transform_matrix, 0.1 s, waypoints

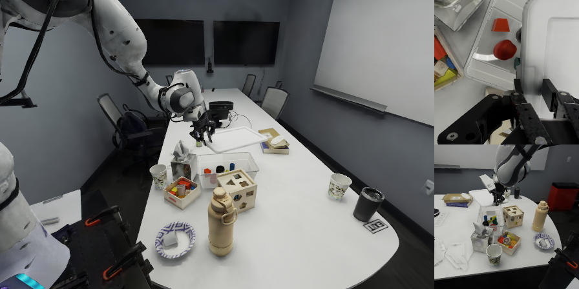R 658 112 270, 29 -3 -96, 93 -22 29, 30. Camera 158 -478 657, 61 64 -46, 72 -69 0
matrix: 0.218 0.932 0.289 0.658 0.975 -0.219 -0.030 0.112 0.035 0.289 -0.957 0.270; gripper: 0.030

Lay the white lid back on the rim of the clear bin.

matrix: 0.257 0.923 0.288 0.667 0.966 -0.250 -0.064 0.134 0.013 0.294 -0.956 0.211; gripper: 0.000
